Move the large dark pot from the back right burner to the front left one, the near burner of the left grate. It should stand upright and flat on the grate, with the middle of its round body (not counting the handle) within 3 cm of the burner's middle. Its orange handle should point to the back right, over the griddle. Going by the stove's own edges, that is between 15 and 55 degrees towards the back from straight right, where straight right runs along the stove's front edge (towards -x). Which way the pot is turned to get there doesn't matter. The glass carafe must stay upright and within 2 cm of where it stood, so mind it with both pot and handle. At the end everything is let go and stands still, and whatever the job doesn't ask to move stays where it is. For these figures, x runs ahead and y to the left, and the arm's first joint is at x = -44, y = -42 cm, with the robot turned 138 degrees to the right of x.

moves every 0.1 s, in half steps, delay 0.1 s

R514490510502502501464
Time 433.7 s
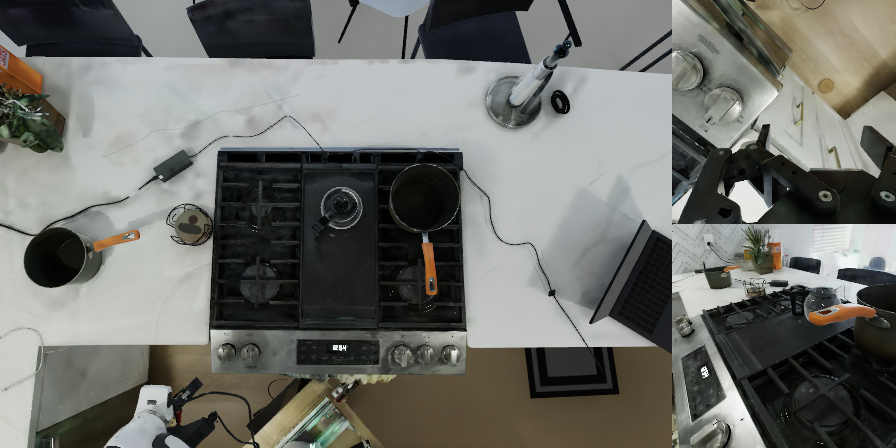C581 R398793182502599514427511433084e481686098

R525480522502504501464
R553462546506508502467
R580444569508510502477
R611426592510512503486
R631416602510512503495
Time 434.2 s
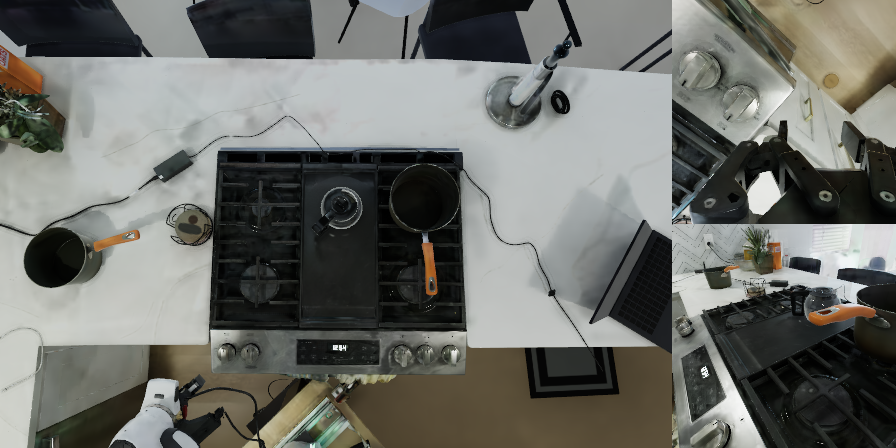C581 R403789189501599516423511437051e482687097

R642414607510514503500
R646416608510514501500
R646424608510514501500
R643430610508514500500
R643436610508512500500
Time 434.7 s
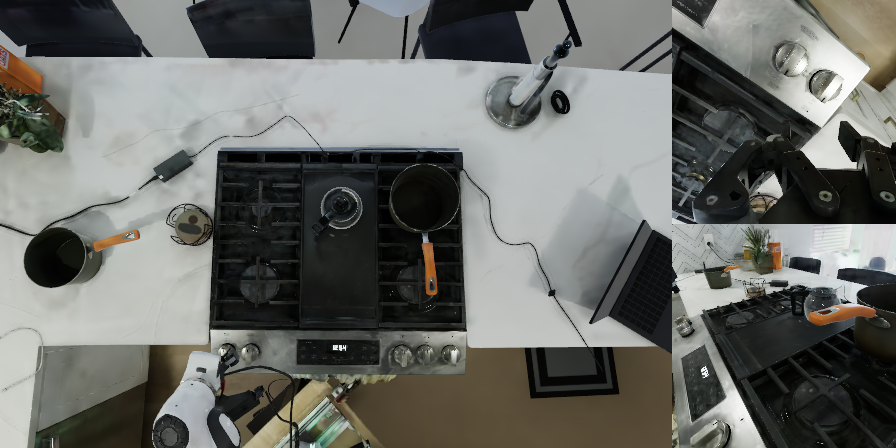C581 R428776210498597523417511446048e486689091

R642438613509512498500
R643444620509512498500
R641450626509512498500
R641456632507512498500
R642462636507512498500
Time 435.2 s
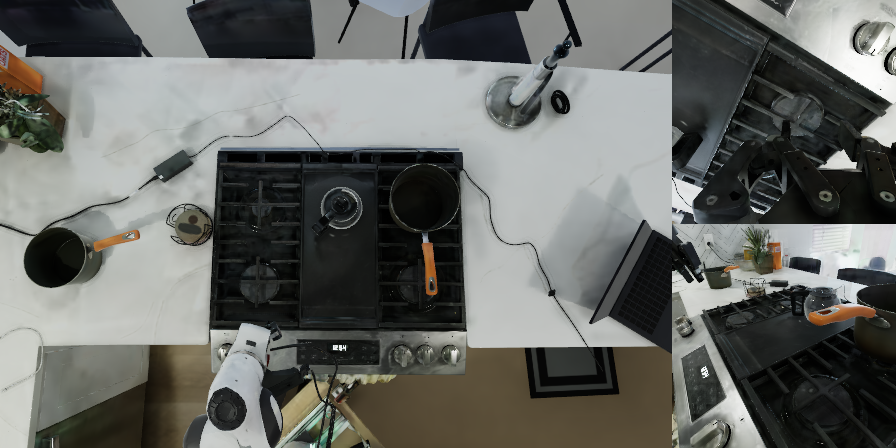C581 R454766229497595530411512455048e485688094

R645464639507512498500
R645468639507514498500
R643470641506512500500
R641472640506512500500
R642476643506512500500
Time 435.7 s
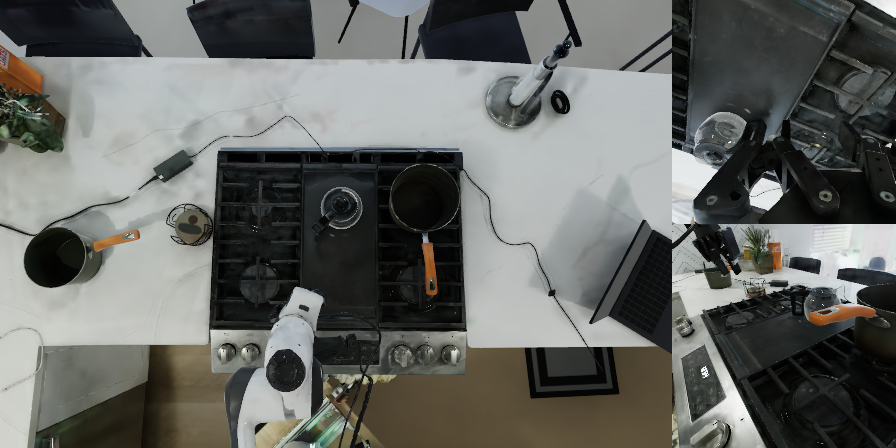C581 R480760251499593536407512465048e482685109

R644478643506512500500
R644484645506510500500
R643486647507510498500
R637492645505510495500
R635496640504508495500
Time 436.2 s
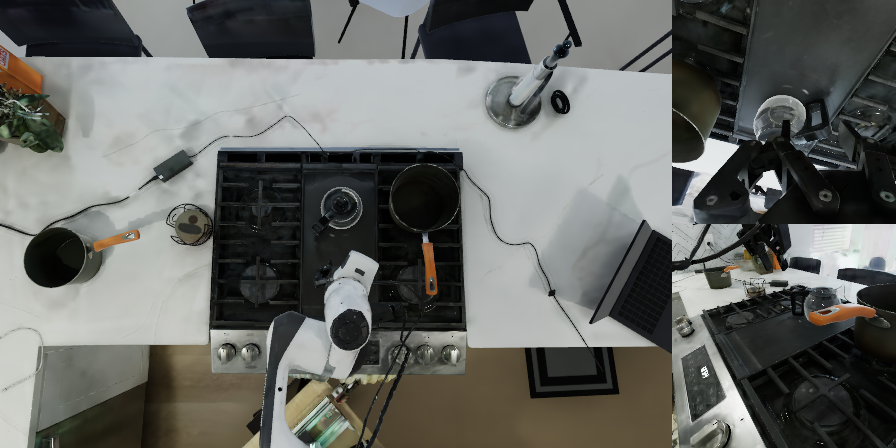C581 R506757272498591541404509474048e476685130

R625504631502508494500
R617508621499506496500
R605512607499504496500
R593514597
R578514585501500498500
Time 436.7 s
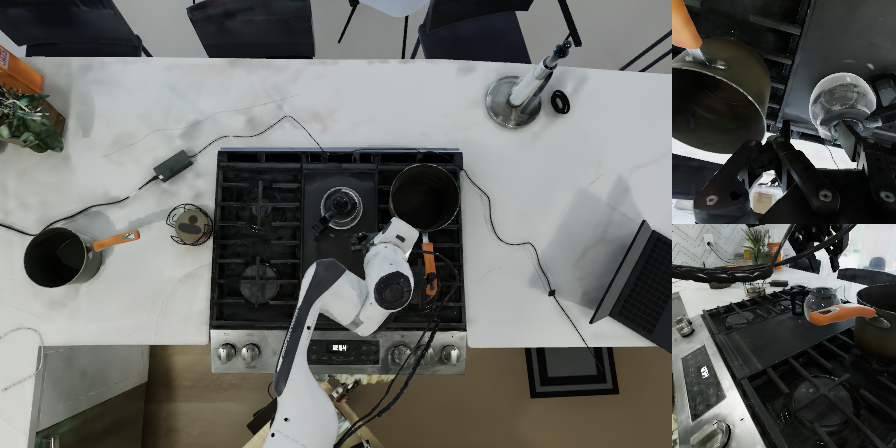C581 R527758292502589545402511482048e472694155

R568514576
R555512563
R547508555499498502500
R533504545
R525500536
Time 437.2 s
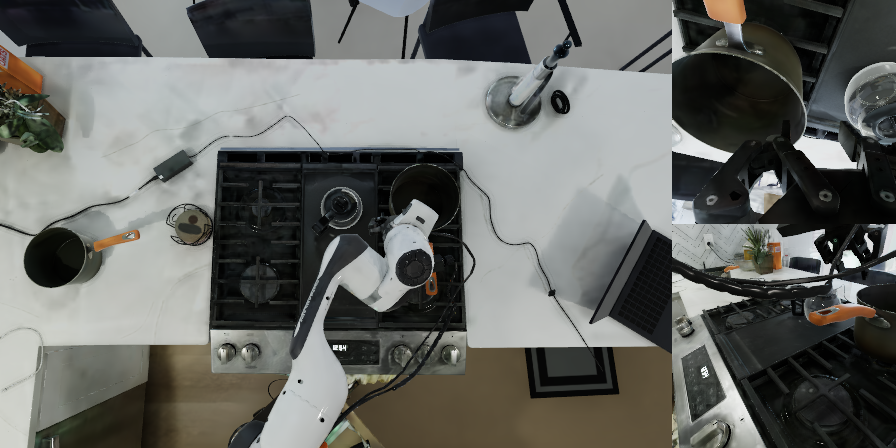C581 R538762302503589545402512484048e475703168

R513498527
R507494519
R504492514
R503492511
R502492509
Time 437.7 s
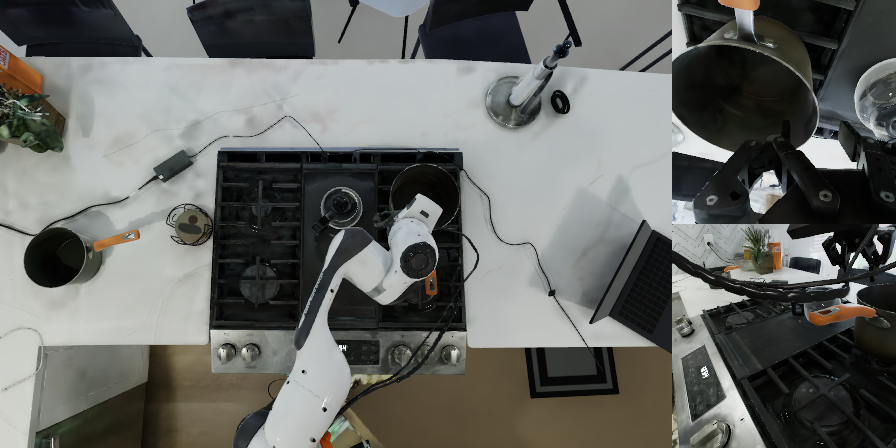C581 R540763304504589545402512484048e476706172

R504494509
R502496507
R501498504
hold
hold
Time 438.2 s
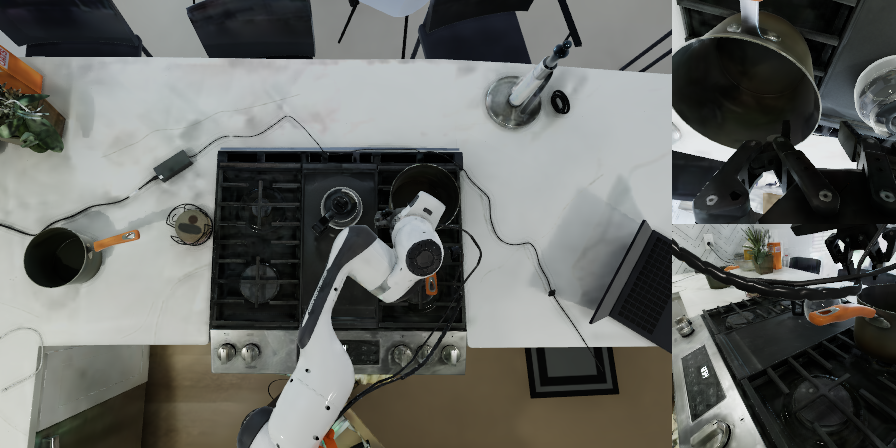C581 R541762305502589545402511482048e478707173

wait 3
R495528509
R493550519
R494554521
R497558524
R501552525
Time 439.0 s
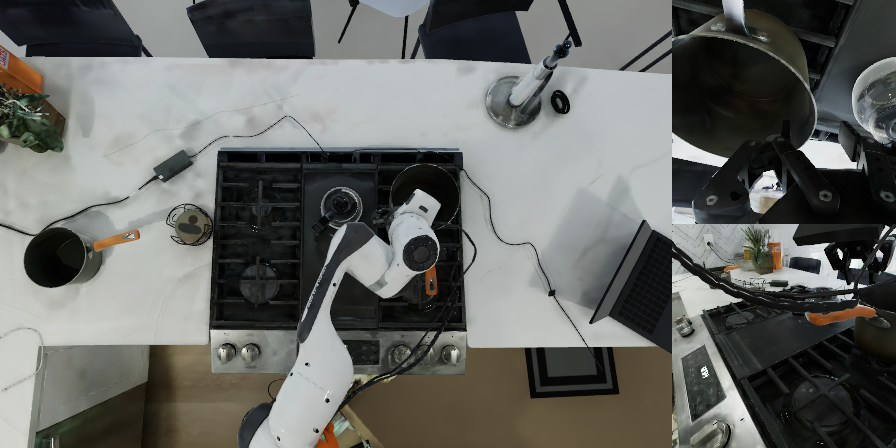C581 R539767307500590544402509482048e478709175

R504544524
R504536522
R505522518
R504516516505502495500
R504512516505502495500
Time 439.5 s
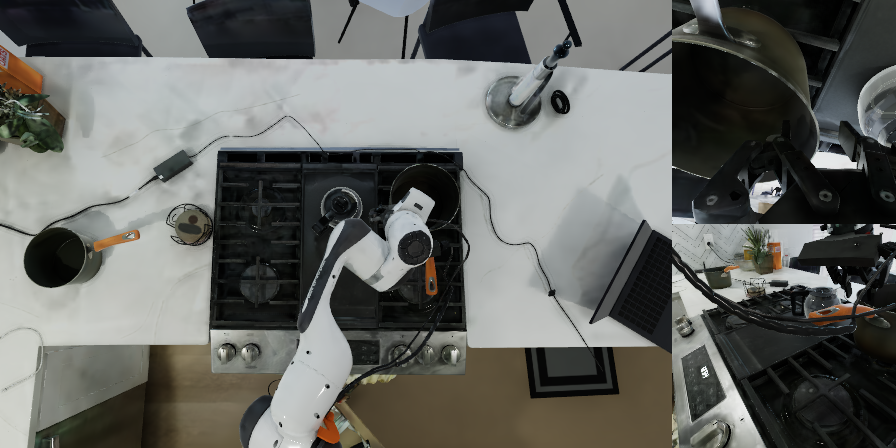C581 R538776310500590543402509482048e478713178

R502514515
R502516515
R502518513
R502518513
R503512511
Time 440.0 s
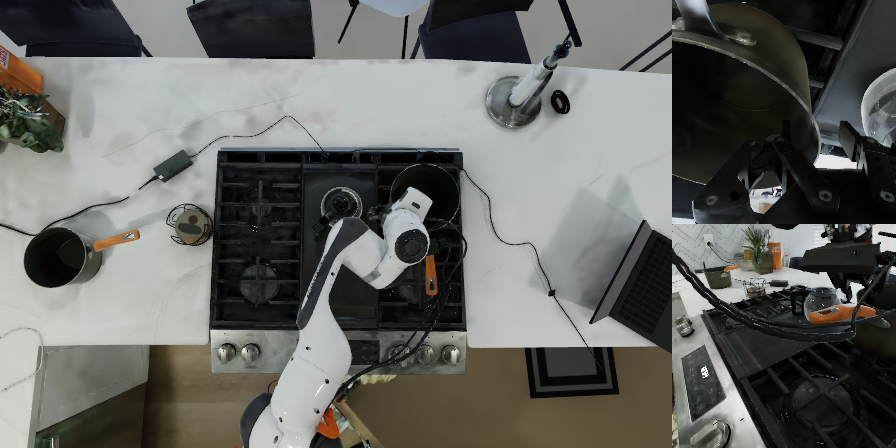C581 R538779311501590544402510482048e478714179

R505506510
R506500508
R506498508
R504496507
R504496507
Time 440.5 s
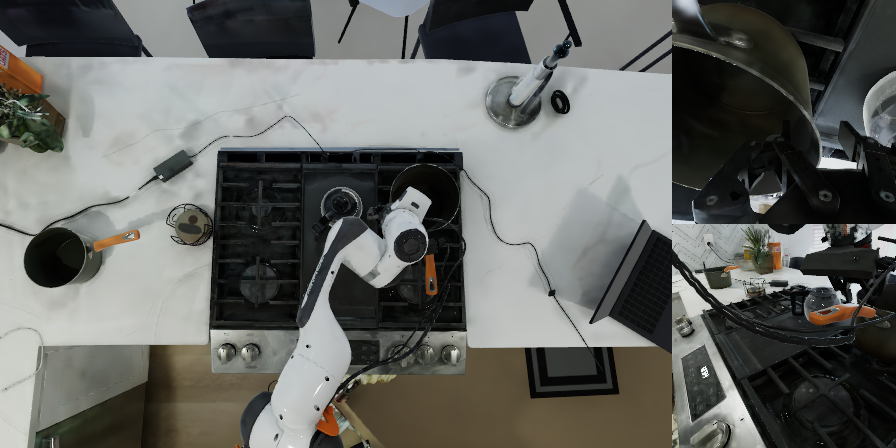C581 R538781312501590544402510482048e478715179

R503498505
hold
hold
hold
hold
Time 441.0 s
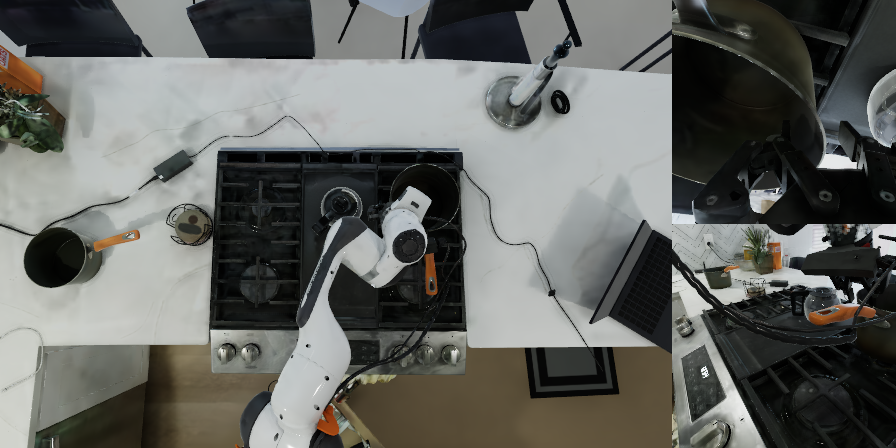C581 R538780313503589545402512483048e478715180

hold
hold
R499502498499500502460
R499502498499500502460
R499500498499500502460
R499500498498498499464
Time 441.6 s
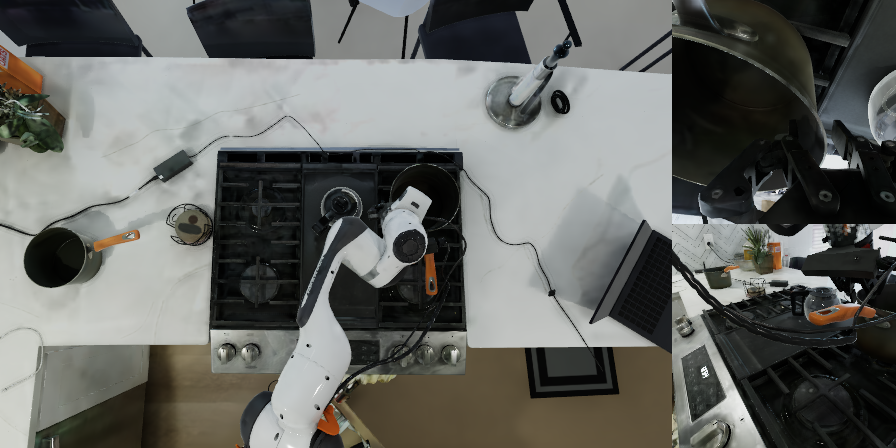C581 R538780313503589545402511483031e478715180

R498500499498498499474
R498500499498500499483
R499500498500500500492
R499498498500500500495
R499498498500500500495
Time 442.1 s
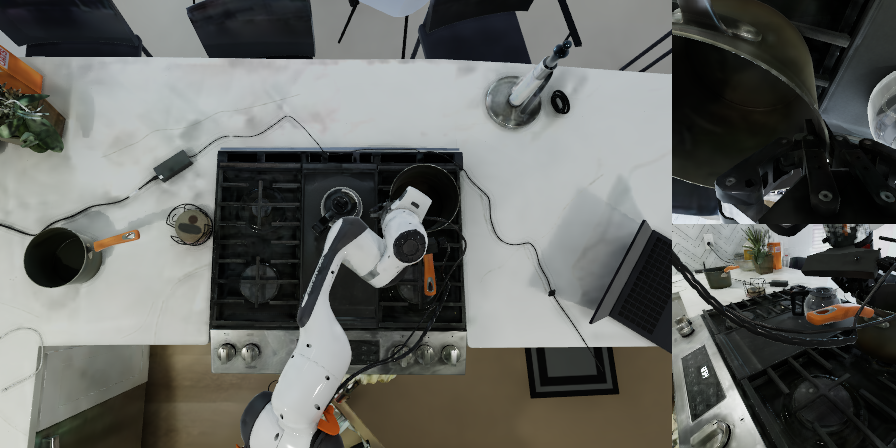C581 R538780313502589545402511482004e478715179

R499498498500500500495
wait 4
R499478498
R499458498
R499434498
R500410500
R504412501
R510424503
R512444501
R513460504
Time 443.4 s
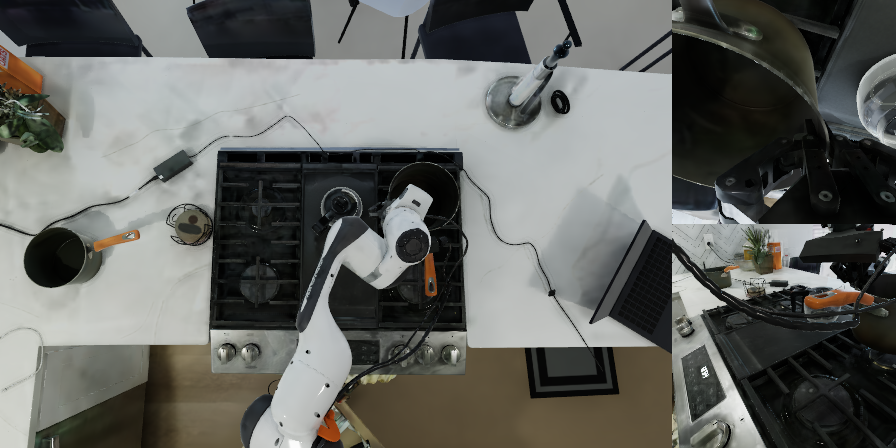C581 R537774312500589545402510481005e478713178

R513466504
R513466506
R511468505
R509476505
R506486502
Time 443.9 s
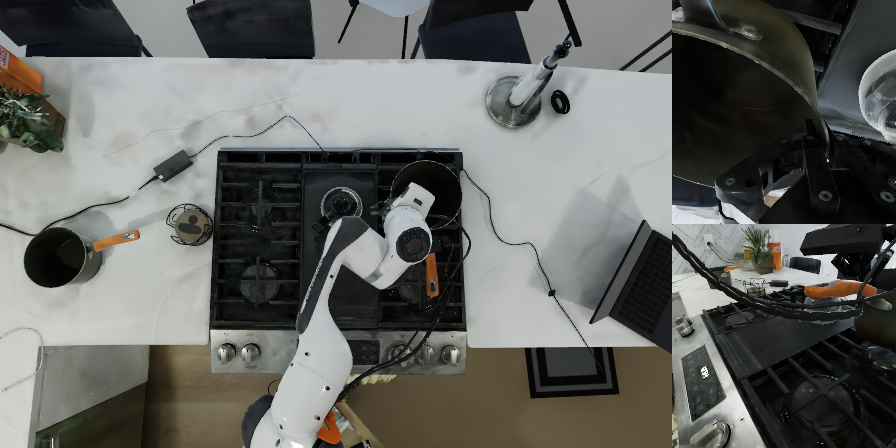C581 R538770313502589545402511482005e479713178

R502498501
hold
R500506500
R499504502
R499504502
R499504502
R499504502
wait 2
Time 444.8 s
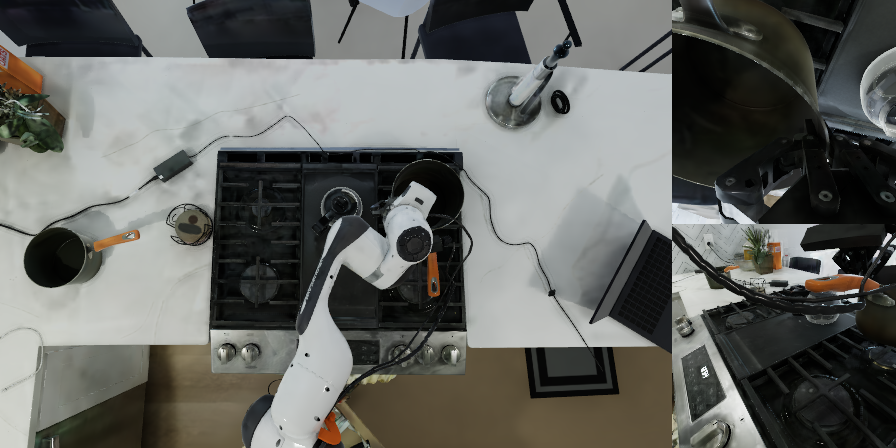C581 R538769313502589545402511482005e479713178

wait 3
R502498484500494500495
R504498466500488500495
R503498430500478500495
R502496397499468502495
R496492362501460502495
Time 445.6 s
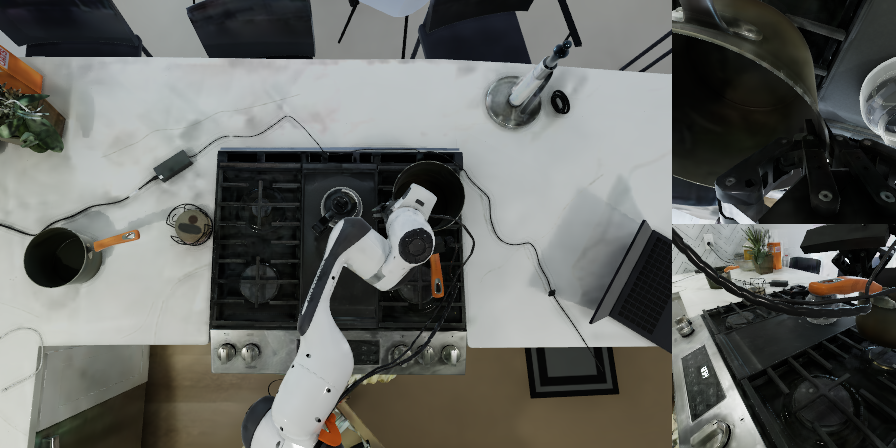C581 R539770310501590544403513478005e479711176

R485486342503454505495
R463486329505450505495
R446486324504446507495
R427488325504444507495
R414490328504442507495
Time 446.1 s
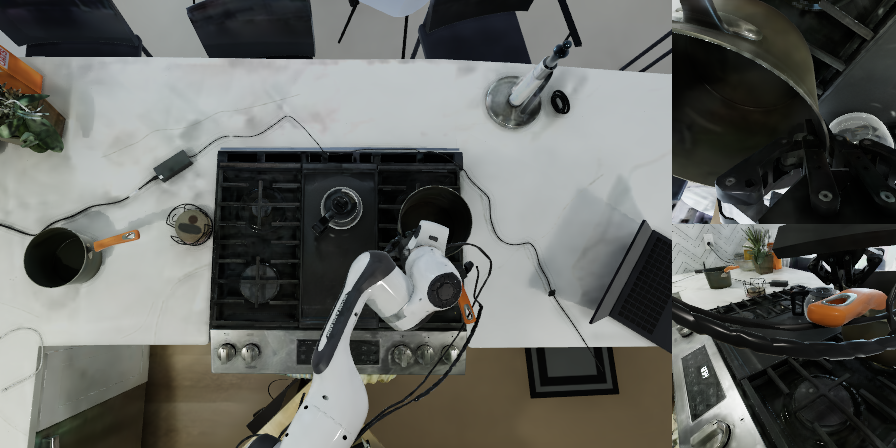C581 R543769286492590542412513455005e480698160

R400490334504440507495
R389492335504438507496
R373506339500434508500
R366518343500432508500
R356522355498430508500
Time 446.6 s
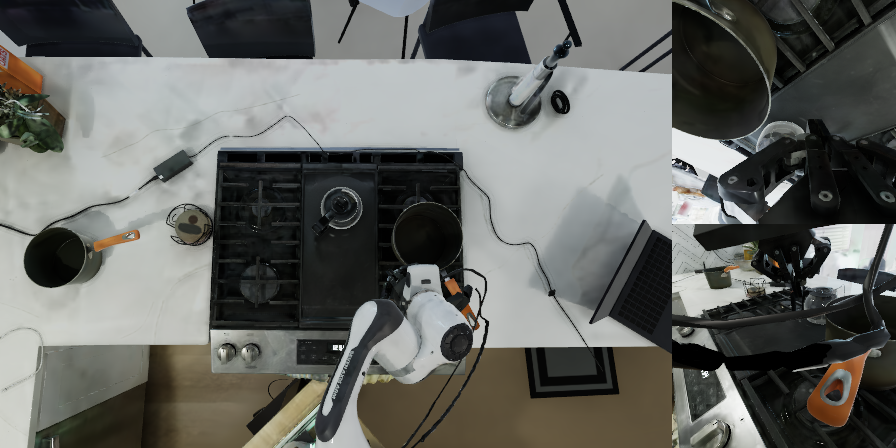C581 R533763260478590538432514428000e479687139

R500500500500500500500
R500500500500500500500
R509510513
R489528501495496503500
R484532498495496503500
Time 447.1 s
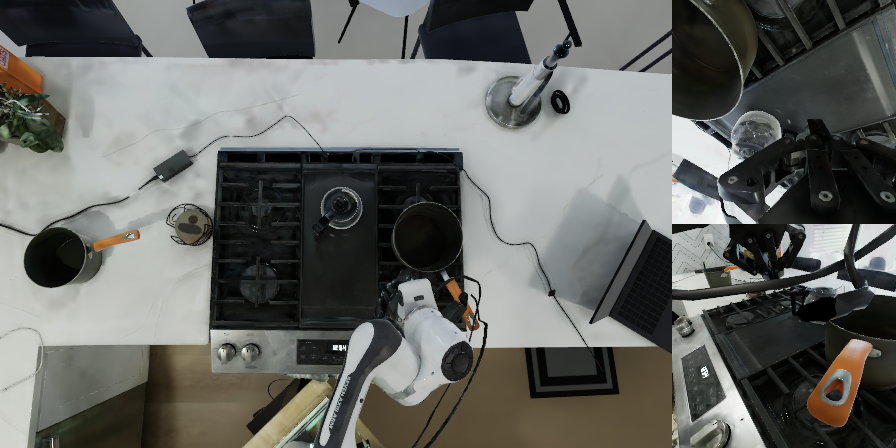C581 R530759254476590537440516422000e479685130

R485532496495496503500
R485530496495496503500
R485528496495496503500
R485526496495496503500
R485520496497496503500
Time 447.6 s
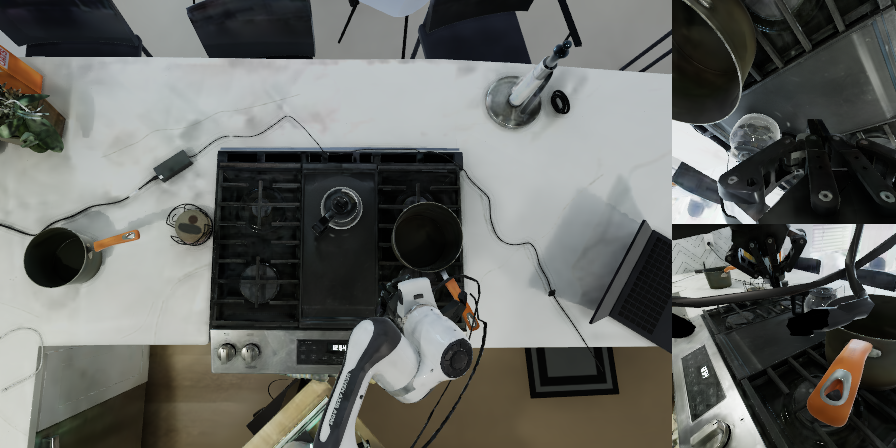C581 R530761254476590536440515421000e479685132

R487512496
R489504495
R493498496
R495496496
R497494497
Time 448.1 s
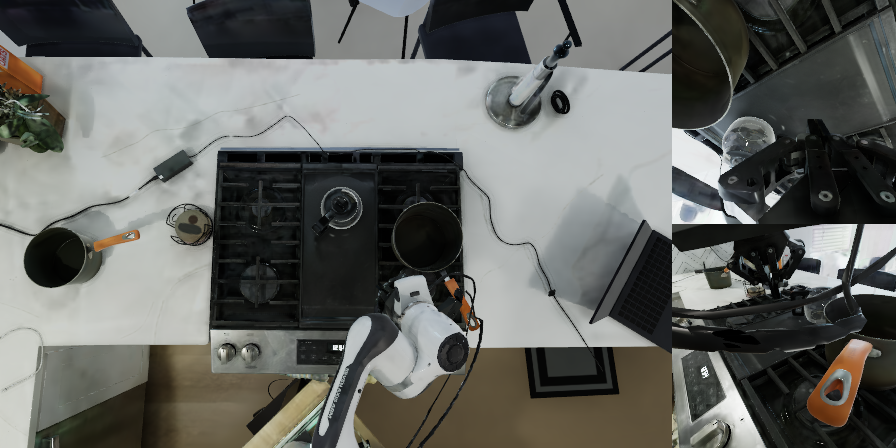C581 R528764254475591533442513420000e479686133

R497494497
R497494497
R497496497
R497496497
R496498499
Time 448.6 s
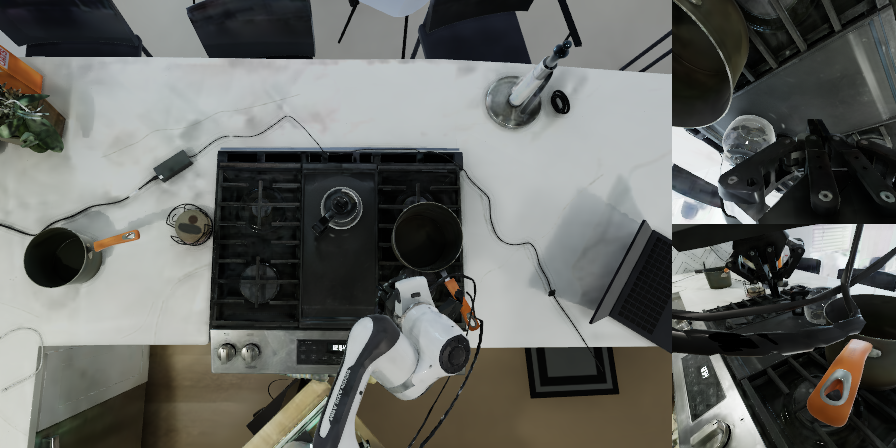C581 R528763253474590534441513420000e479686132

hold
hold
hold
hold
hold
R520508524499512502540
